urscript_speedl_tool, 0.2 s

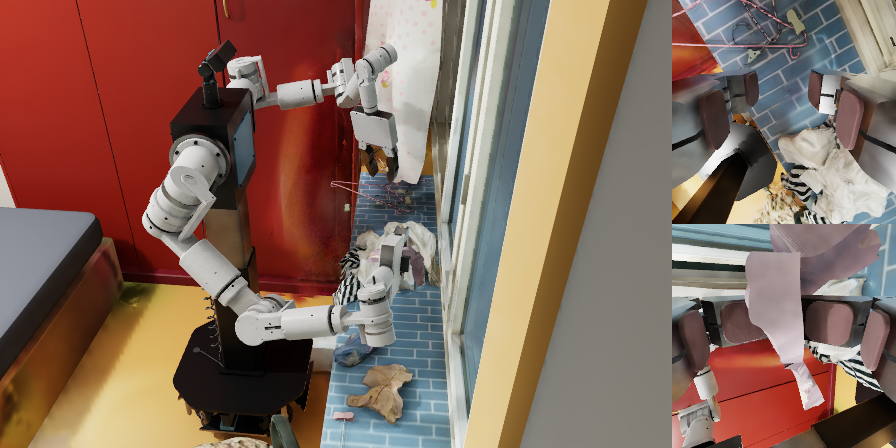R 199 1055 1408, 26 39 88, -11 92 -38, 3. L 173 1078 1898, 19 96 20, 80 -3 -61, 68. Camera 1276, 0 56 83, 100 0 0

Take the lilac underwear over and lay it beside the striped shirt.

speedl(in_tool([0.109, 0.223, 0.024, -0.65, 0.07, -0.07]), a=5) # right
rq_move(248) # right
speedl(in_tool([0.047, -0.097, 0.188, 0.40, 0.41, -0.80]), a=5) # left
rq_move(105) # left
